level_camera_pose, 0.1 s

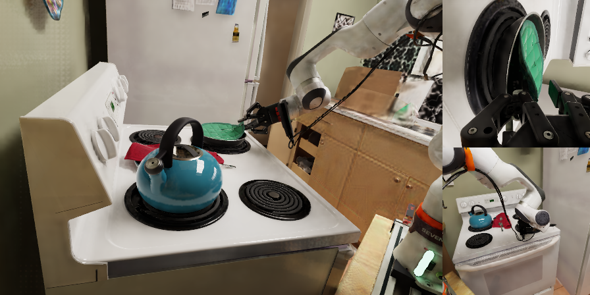R 121 274 996, -89 45 -3, -45 -89 -1, 33. Camera 395, 5 36 93, 99 -13 0
R530568499411545497455411499033

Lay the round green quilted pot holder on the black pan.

R539561499411545497455411498036
